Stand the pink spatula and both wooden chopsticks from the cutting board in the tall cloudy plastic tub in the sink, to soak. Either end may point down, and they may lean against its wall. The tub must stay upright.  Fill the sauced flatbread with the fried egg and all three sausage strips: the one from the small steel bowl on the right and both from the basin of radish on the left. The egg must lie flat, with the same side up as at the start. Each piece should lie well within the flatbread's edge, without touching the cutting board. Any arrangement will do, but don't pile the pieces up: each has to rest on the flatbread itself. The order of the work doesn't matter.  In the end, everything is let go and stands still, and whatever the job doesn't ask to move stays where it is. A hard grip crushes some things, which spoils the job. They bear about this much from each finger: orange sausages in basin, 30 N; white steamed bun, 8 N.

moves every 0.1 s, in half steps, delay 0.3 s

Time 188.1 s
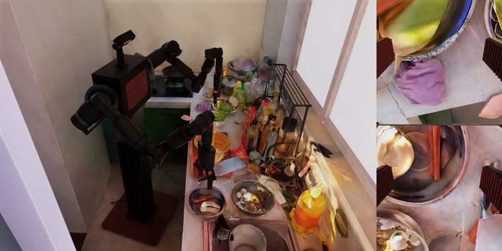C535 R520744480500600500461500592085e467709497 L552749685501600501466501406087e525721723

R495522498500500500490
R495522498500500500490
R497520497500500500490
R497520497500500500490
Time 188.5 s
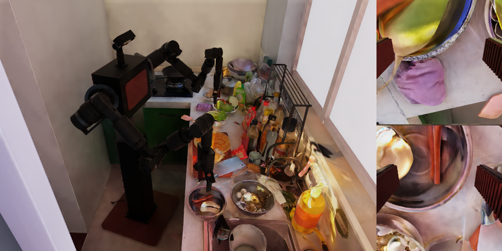C535 R520748480499600499460500592073e465712497 L552749685501600501466501406087e525721723

R495520498500500500490
R494520496500500500490
R497524497500500500490e492512514
R497526499500498500490e493512515
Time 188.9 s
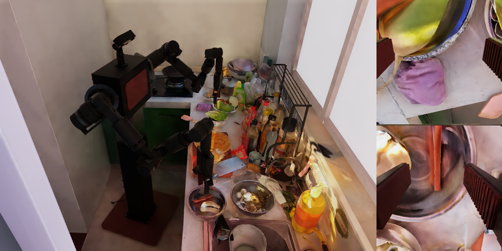C535 R519753479499600499460500592056e463715498 L552749685501600501466501406087e525721723

R498526501500500500490
R500526500500500500490
R498528501500500500490
R498528501500500500491
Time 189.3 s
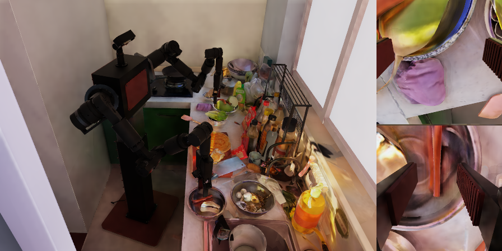C535 R518757479499600500459500591041e461717500 L552749685501600501466501406087e525721723

R500526500501500502493
R500526500
R498524501
R498520501
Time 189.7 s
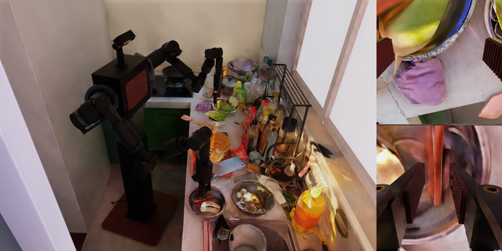C535 R518763478500600499460501591022e459720501 L552749685501600501466501406087e525721723

R500514500
R500510500
R500504500500500500495
R500500500500500500495
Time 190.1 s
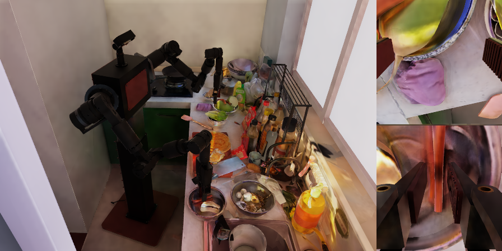C535 R518767478499600499460501591022e458721501 L552749685501600501466501406087e525721723

R500500500500500500490
R500500500500500500492
R500500500500500500493
hold
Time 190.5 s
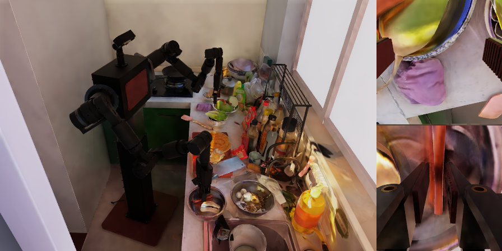C535 R518768478499600499460501591016e457722501 L552749685501600501466501406087e525721723

hold
hold
hold
hold
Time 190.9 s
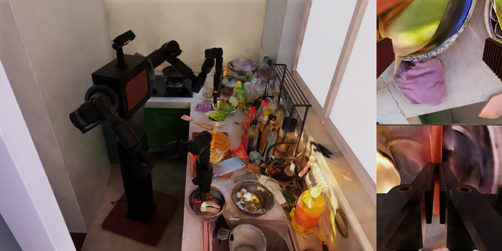C535 R518768478499600499460501591005e457722501 L552749685501600501466501406087e525721723

R501474502
R501448504
R502432518499490498500
R503424533499480498500
R503430550500474500500
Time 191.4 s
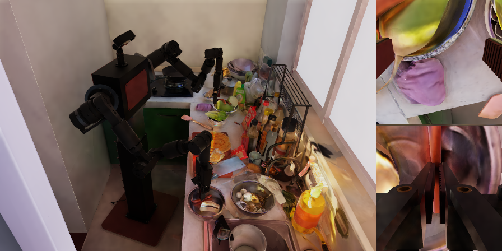C535 R518764480498600500460499591005e459720501 L552749685501600501466501406087e525721723

R504440563500470500500
R503458550499476498500
R503472533499484498500
R502486516500492500500
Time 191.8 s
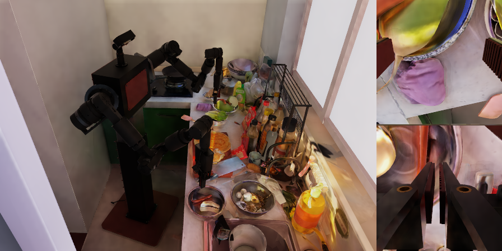C535 R518751487498600499447499585005e463715501 L552749685501600501466501406087e525721723

R500496506
hold
hold
hold
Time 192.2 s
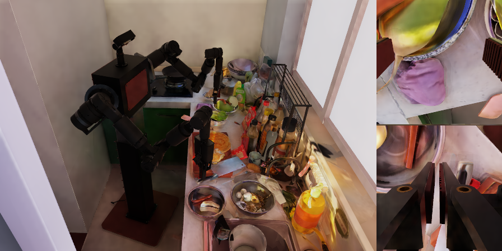C535 R518746493499600499439500579005e465712503 L552749685501600501466501406087e525721723

R500506489500504500520
R498512477500510500520
R499514473500512500514
R499512475500512500500
R497512475500512500500
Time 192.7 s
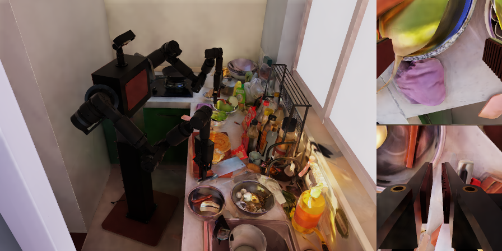C535 R518746492499600499439500580016e465712503 L552749685501600501466501406087e525721723

R497514475500512500500
R499514473500512500500
R499512473500512500500
R498516477500512500500e496506508
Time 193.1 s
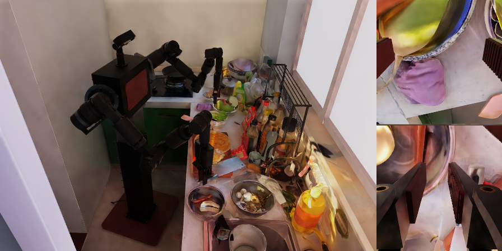C535 R518749487500600500446500584024e464714501 L552749685501600501466501406087e525721723

R499520479500510500500e495508510
R498518484502510499500
R498520490
R498524494
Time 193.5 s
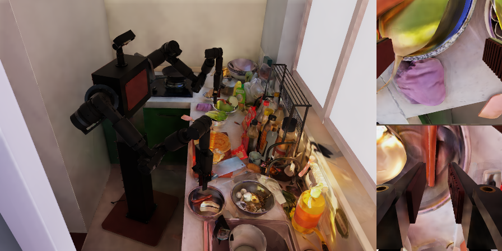C535 R518752481500600499455501589024e463715501 L552749685501600501466501406087e525721723

R499518498
R500516500
R500518500
R498518501
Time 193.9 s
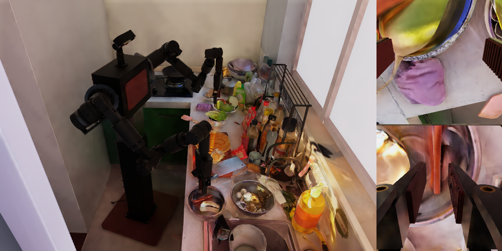C535 R518756479500600500457500590024e462717501 L552749685501600501466501406087e525721723

R498518501
R500516500
R500514500
R500514500
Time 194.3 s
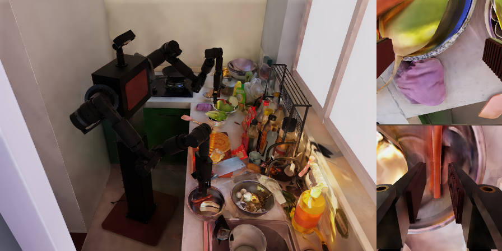C535 R518760479500600499457500590024e460718502 L552749685501600501466501406087e525721723

R500510500
R498508501
R498508501
R500510500
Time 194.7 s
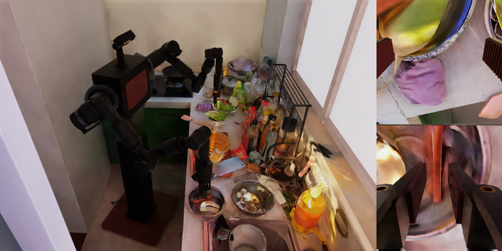C535 R518762479500600499457500590024e459720502 L552749685501600501466501406087e525721723

R500508500
R500508500
R500508500
R500506500
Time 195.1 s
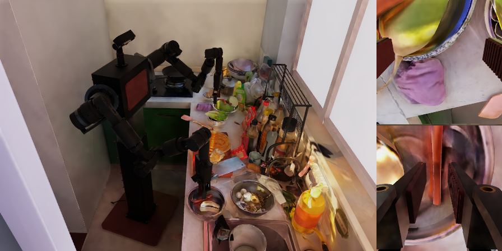C535 R518763479500600499457500590024e459720503 L552749685501600501466501406087e525721723

R500504500
R500504500
R500506500
R500506500
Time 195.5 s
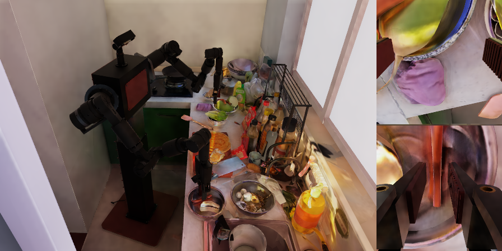C535 R518765479500600499457500590024e458721503 L552749685501600501466501406087e525721723

R498506501
R500506500
R500506500
R500504500
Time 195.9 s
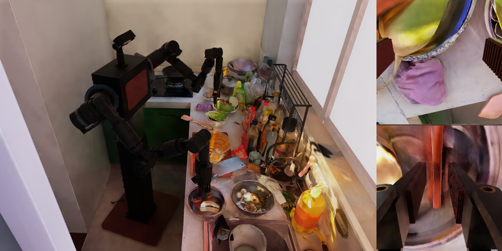C535 R518766479500600500457500590024e458721503 L552749685501600501466501406087e525721723

R500504500
R500506500
R500506500
R500502500
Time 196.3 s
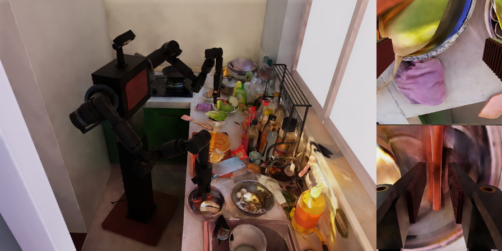C535 R518767479500600499457500590024e458722503 L552749685501600501466501406087e525721723

R501500502
hold
hold
R498504501
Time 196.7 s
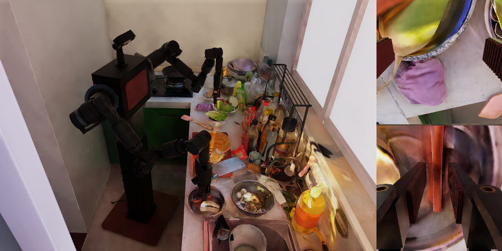C535 R518767479500600500457500590024e457722503 L552749685501600501466501406087e525721723

R498508501
R500508500
R500506500
R500502500500500500495
R500500500500500500495
R500500500499500498490
R500500500500500500491
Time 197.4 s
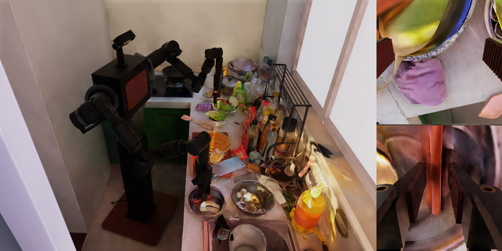C535 R518769479500600500457500590023e457722504 L552749685501600501466501406087e525721723

R500502500500500500492
hold
hold
hold
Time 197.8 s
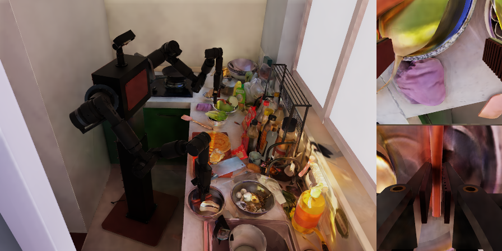C535 R517769480500600500457500590009e456723504 L552749685501600501466501406087e525721723

hold
R501474502
R499448504
R502432518500490500500
R503424533500482500500
R504430552498474501500
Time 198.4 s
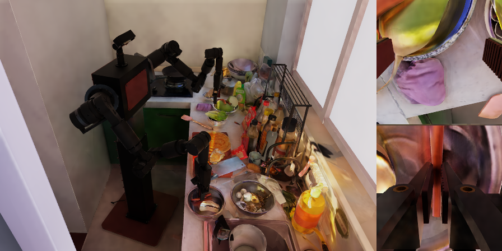C535 R517767480499600500457499590008e457722504 L552749685501600501466501406087e525721723

R504440564497468499500
R503458550499476498500
R503472533500484500500
R502486516500492500500
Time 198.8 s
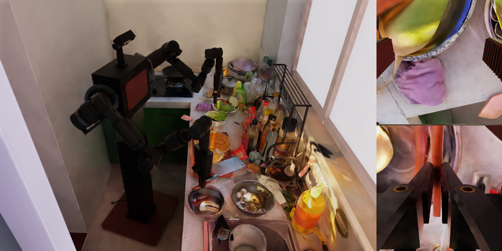C535 R517752488499600500444500583008e463716504 L552749685501600501466501406087e525721723

R499496504
hold
hold
hold
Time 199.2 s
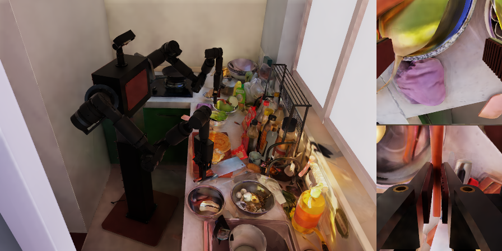C535 R518747494500600499436501577008e465713506 L552749685501600501466501406087e525721723

hold
R508500516500494500500e502496506
R530502559502482499500e508488521
R551504618504466499500e513478540
R559502672505452496500e515468558
R551502716505442496500e515460571
R528506741504438499500e513454576
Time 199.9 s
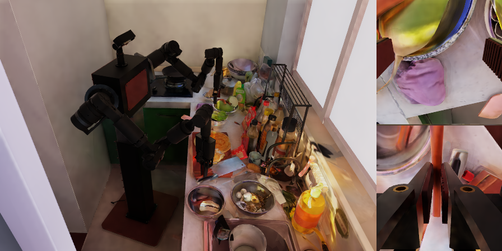C535 R522747502500600500429500571008e466712509 L552749685501600501466501406087e525721723

R501510747502440499500e509450578
R474516727496446499500e505450573
R458522694494454500500e501452566
R452524649494464500500e499458556
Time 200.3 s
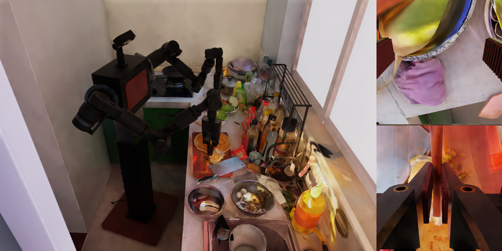C535 R531750554501600504405500532008e468702524 L552749685501600501466501406087e525721723

R457520605496474499500e496470542
R474514558496484499500e496480525
R490506521498494501500e500490511
R497500503
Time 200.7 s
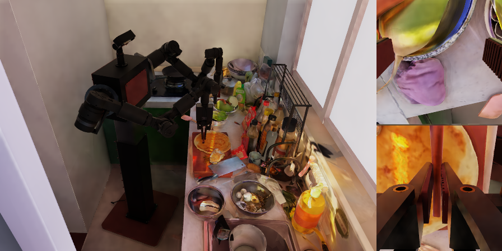C535 R523754585500600501400500507008e469695535 L552749685501600501466501406087e525721723

hold
hold
hold
R502510499
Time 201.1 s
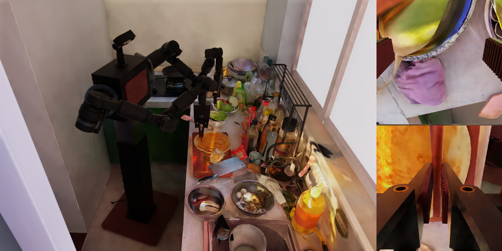C535 R521755590500600500400500502008e468693537 L552749685501600501466501406087e525721723

R502518499
R500520500
R498522501
R500522500e508496482
R500520500e511492479
R501516496
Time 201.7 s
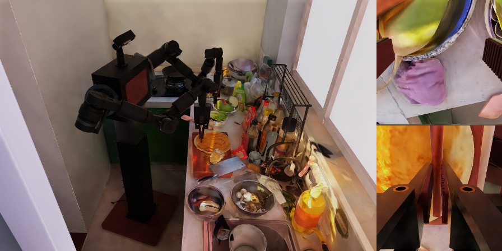C535 R521758590500600500400500503008e468694536 L552749685501600501466501406087e525721723

R501510497
R500508500
R500506500
R500502500500500500517e509486490
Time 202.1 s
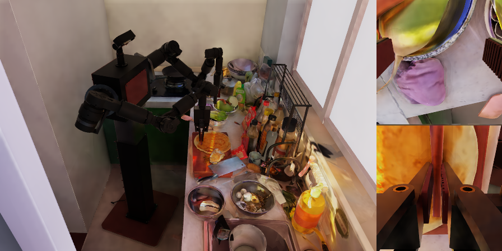C535 R521762589500600499400500503008e469694534 L552749685501600501466501406087e525721723

R500498500500500500517e512484487
R504476494500502500513
R504458494
R512450485504510501540
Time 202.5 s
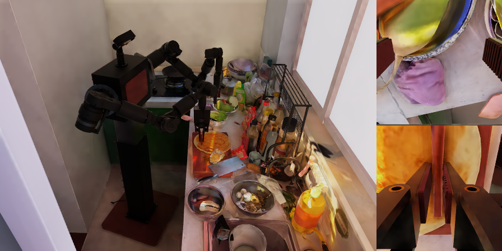C535 R521762590500600500400500503016e470693533 L552749685501600501466501406087e525721723

R517448477509518501540
R517462477508514499540
R514478480506510500532e512492468
R509490488503506501520e509490478
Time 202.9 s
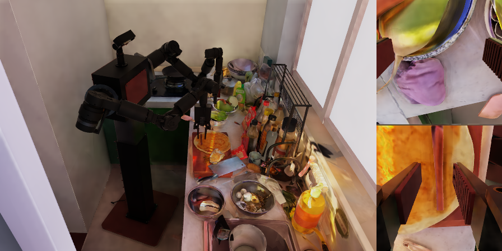C535 R523754586499600502401499510054e472690530 L552749685501600501466501406087e525721723

R504500494500502500510
hold
hold
hold
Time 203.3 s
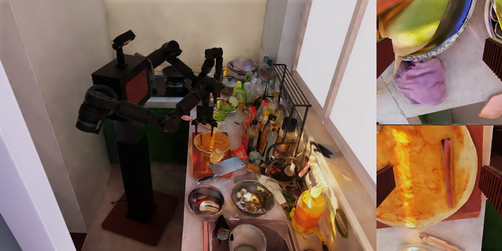C535 R525750584499600505401499515084e474689525 L552749685501600501466501406087e525721723

R526496465503506501500e507500478
R583488384512520504500e517496430
R621480318518532502500e521492394
R597482335515530501500e515492407
R541492419506516500500e505496456
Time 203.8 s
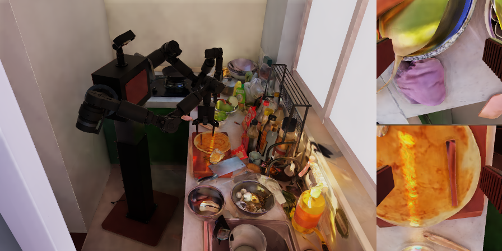C535 R529749579499600508401498517085e475688522 L552749685501600501466501406087e525721723

R508498482
hold
hold
hold
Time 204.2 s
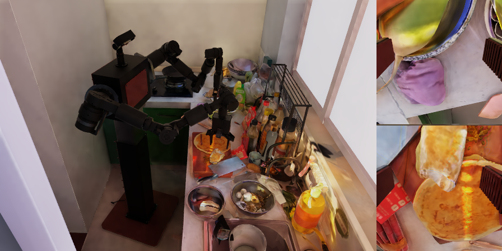C535 R544747553500599516406495533085e477688508 L552749685501600501466501406087e525721723

R499512503500502500500
R498522505500504500500
R498528507500506500500
R498526507500506500500
R499516503
R499516503500504500500
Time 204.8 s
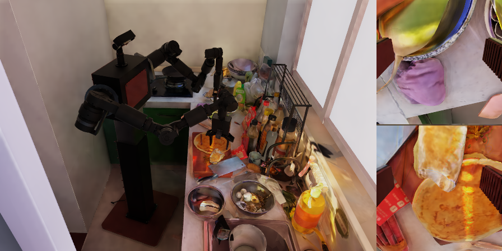C535 R544750554500599516406495535085e476689508 L552749685501600501466501406087e525721723

R499518504
R498518505500504500500
R499516503
R498516501
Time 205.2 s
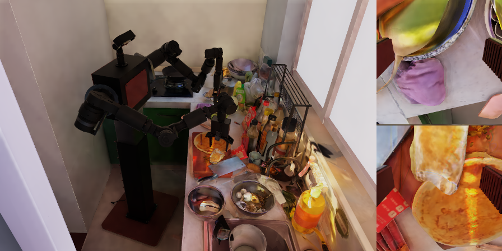C535 R544754555501599516408495538085e475692508 L552749685501600501466501406087e525721723

R498514501
R500514500
R501508502
R500508500
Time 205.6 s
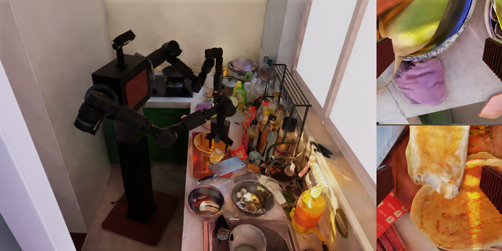C535 R543757556501599516408495539085e475694508 L552749685501600501466501406087e525721723

R500508500
R500510500
R500508500
R498508501
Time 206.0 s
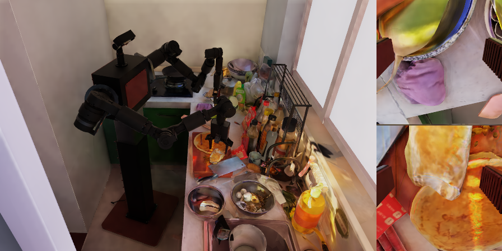C535 R544758556502599516408495539085e474695508 L552749685501600501466501406087e525721723

R500506500
R499506498
R500506500
R500506500
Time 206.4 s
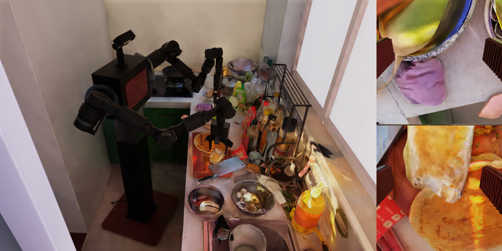C535 R544760556502599516408495539085e474695508 L552749685501600501466501406087e525721723

R500504500
R500504500
R500506500
R500506500
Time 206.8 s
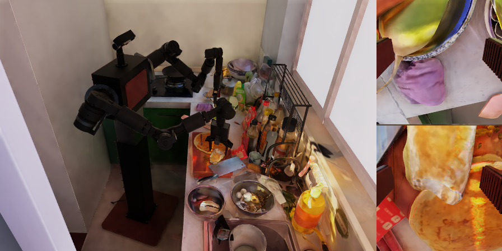C535 R544761556502599516408495539085e474696508 L552749685501600501466501406087e525721723

R500506500
R497504499
R499504498
R500506500
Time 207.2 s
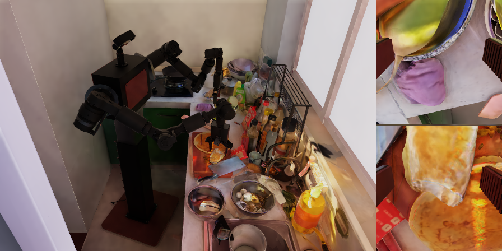C535 R544762556502599516408496539085e474696508 L552749685501600501466501406087e525721723

R500504500
hold
hold
hold
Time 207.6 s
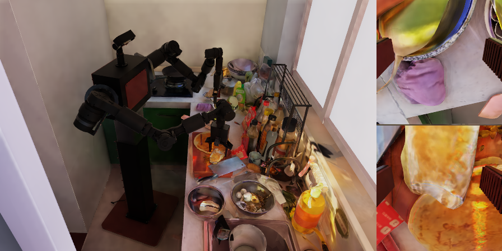C535 R544763556502599516408495539085e473697508 L552749685501600501466501406087e525721723

hold
R499506498
R497510497
R497510497
R499510496
R499506496
R499504498
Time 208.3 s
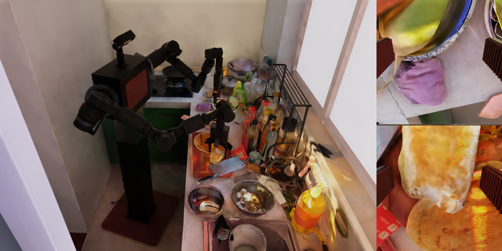C535 R543765556501599516408495539085e473698508 L552749685501600501466501406087e525721723

R500502500498500501495
R500500500498500501495
R497502499501500502494
R500500500500502500494
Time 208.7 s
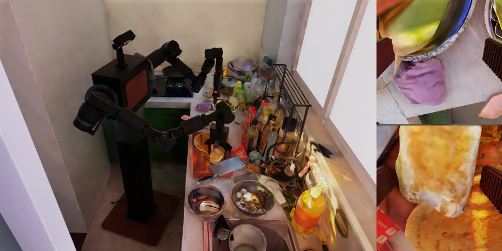C535 R543766555501599516408495539085e472698508 L552749685501600501466501406087e525721723

R500500500500502500494
R500500500500500500494
R499502498500500500494
R500500500500500500494
